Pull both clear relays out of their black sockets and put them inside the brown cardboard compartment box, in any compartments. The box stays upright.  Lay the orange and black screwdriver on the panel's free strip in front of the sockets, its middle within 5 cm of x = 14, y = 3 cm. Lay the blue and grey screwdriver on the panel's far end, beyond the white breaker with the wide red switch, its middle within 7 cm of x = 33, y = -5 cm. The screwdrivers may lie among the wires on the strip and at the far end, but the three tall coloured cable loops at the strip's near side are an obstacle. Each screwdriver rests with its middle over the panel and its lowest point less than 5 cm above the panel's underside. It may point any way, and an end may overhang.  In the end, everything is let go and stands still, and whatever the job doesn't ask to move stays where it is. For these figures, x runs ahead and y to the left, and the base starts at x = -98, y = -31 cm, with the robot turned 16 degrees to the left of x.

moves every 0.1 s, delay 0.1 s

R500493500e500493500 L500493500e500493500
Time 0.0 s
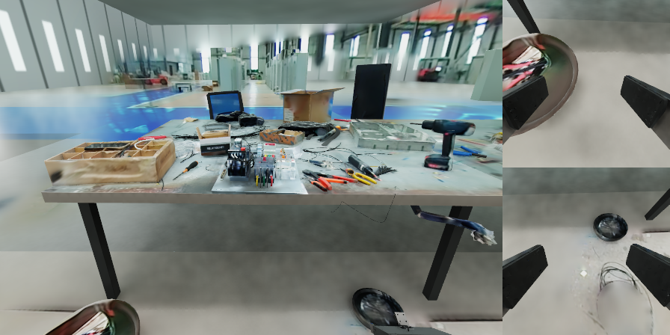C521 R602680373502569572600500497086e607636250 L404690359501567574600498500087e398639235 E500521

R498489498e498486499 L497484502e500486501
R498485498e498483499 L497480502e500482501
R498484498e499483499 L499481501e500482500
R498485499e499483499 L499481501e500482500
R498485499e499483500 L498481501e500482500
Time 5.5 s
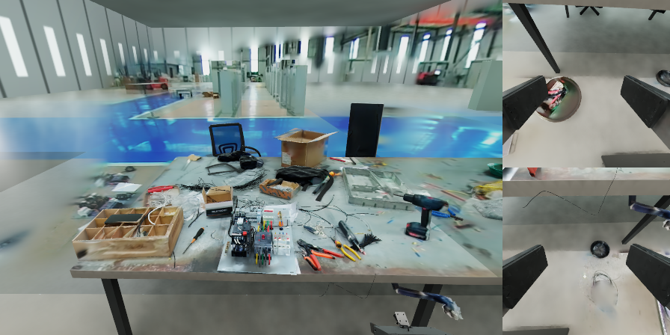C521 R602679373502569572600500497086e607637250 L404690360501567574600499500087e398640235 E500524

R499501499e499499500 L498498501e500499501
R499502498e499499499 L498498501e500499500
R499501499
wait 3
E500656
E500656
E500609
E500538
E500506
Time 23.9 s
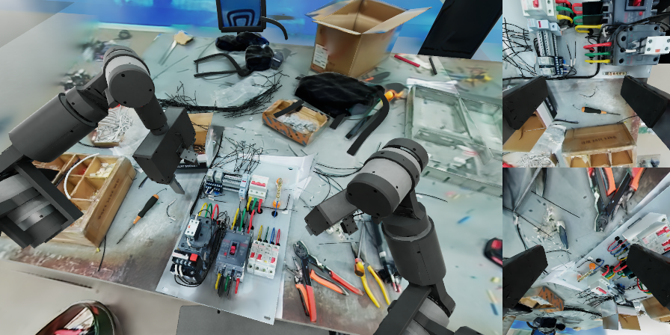C553 R546640314491598515414500450086e574615264 L458629340514599496474500403086e401579302 E500552

B518494503
B518494503
B518494502
B518493502
B518493502
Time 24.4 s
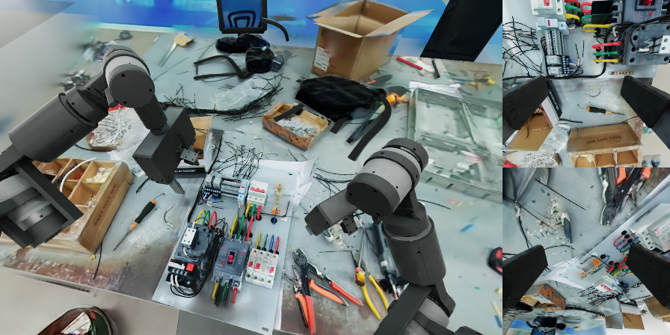C553 R546640314491598515414500450086e574615264 L458629340514599496474500403086e401579302 E500552

B518493502
B518493503
B518493503
B518493503
B518493502
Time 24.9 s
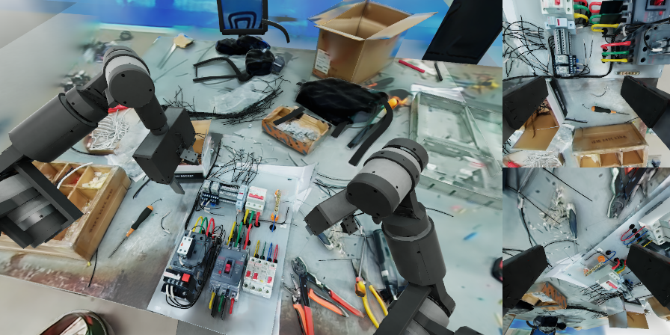C553 R546640314491598515414500450086e574615264 L458629340514599496474500403086e401579302 E500552

B518493502
B518493502
B518493502
B518494502
B518494503
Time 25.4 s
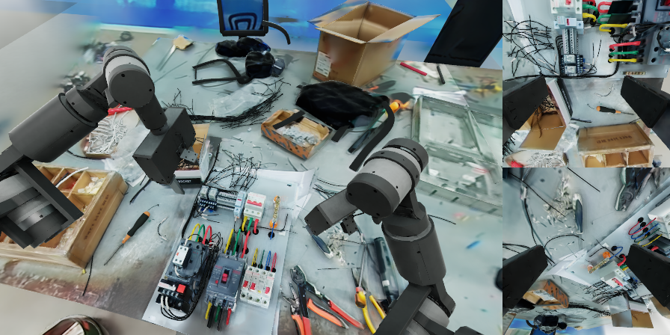C553 R546640314491598515414500450086e574615264 L458629340514599496474500403086e401579302 E500552

B518494503
B514495502
B509496501
B504497500
hold
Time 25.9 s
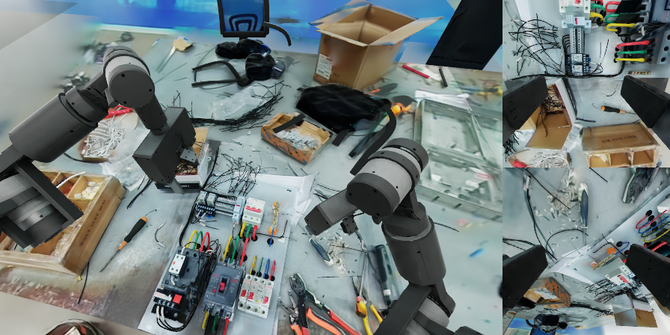C553 R546640314491598515414500450086e574615264 L458629340514599496474500403086e401579302 E500552

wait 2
L502510502500500501490
L503520503501501502490
L504529504501501503481
L505536506501500504483
L505537506501500504486
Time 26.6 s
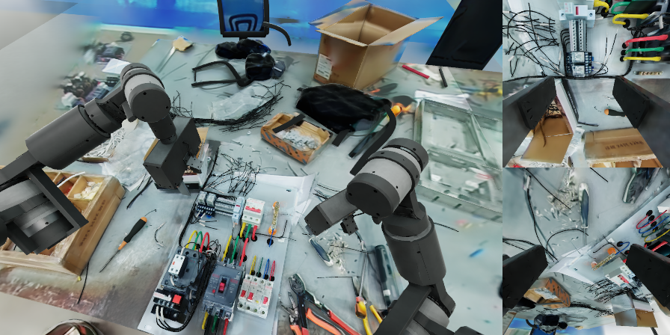C553 R546640314491598515414500450086e574615264 L460639342510599497473500404065e404582301 E500552

L505537506501501504489e518515493
L505532505501501503500e518514493
L504528503500500502500
L502523502
L501518501
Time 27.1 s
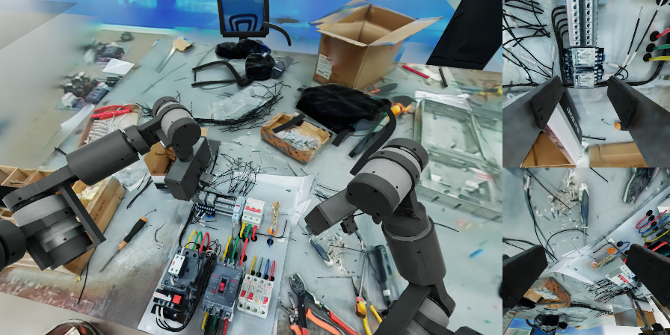C553 R546640314491598515414500450086e574615264 L462657344504600499473500404053e411588298 E500552

L500516500
L500515500
L500508500500500501461e505506496
L500501500500500501461e504504497
L501499500500500500485
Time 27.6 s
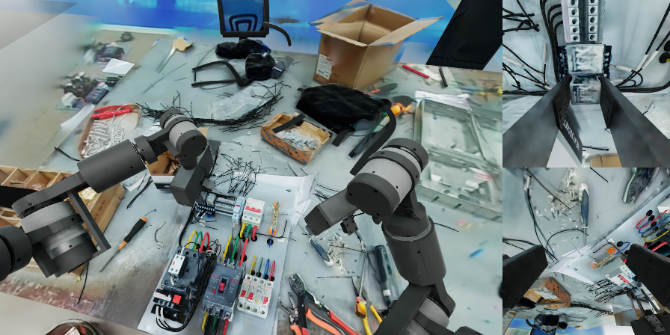C553 R546640314491598515414500450086e574615264 L462664345503600499472500404028e413590296 E500552

L500500500501500500488
L500500500500500500488
L500500500500500500488
hold
hold
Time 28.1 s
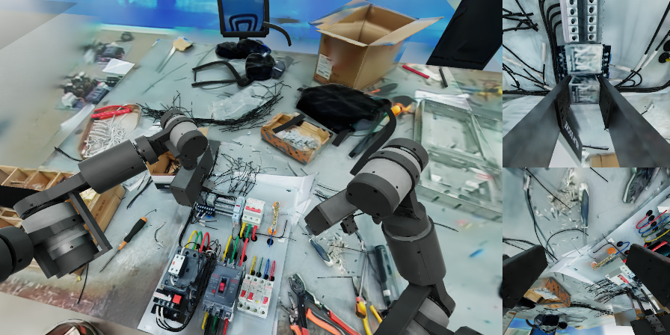C553 R546640314491598515414500450086e574615264 L462664345503600499472500404027e414591296 E500552

hold
hold
L500492500
L500485500
L499475500
L500468501
